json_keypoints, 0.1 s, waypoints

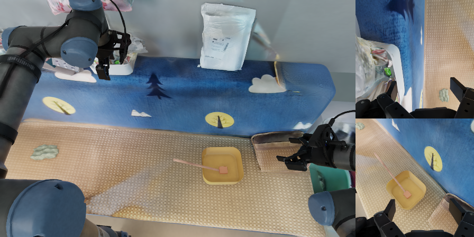R 381 -323 388, 36 56 -74, 80 -59 -5, 87. L 603 338 522, 13 15 -98, -99 -3 -14, 88. Camera 74 0 1121, 48 8 -87, 9 -99 -4
{"right": {"points": [337.3, -390.2, 477.3, 337.8, -290.8, 391.3, 424.1, -354.3, 385.4]}, "left": {"points": [587.4, 320.1, 640.0, 549.8, 336.1, 514.9, 656.4, 339.0, 529.6]}}

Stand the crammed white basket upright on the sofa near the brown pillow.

{"right": {"points": [363.1, -356.6, 425.0, 349.1, -257.0, 340.4, 445.1, -304.7, 336.3]}, "left": {"points": [587.6, 319.1, 639.9, 550.5, 335.8, 514.9, 657.0, 337.9, 529.8]}}
